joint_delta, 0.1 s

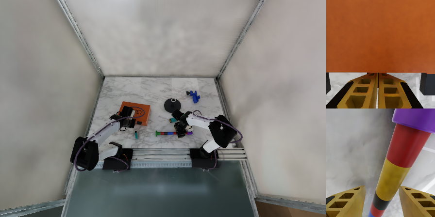R joints 43 89 43 -43 -11 115, 155 -125 16, -10 16 -98, -96 -27 6, 46. L joints -19 65 33 -38 -4 -10, 218 233 56, 33 -7 -94, -17 -99 1, 0. Camera -172 13 969, 50 -2 -87, -1 -100 2

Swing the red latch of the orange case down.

R500500499502500501500 L496501482500493492500
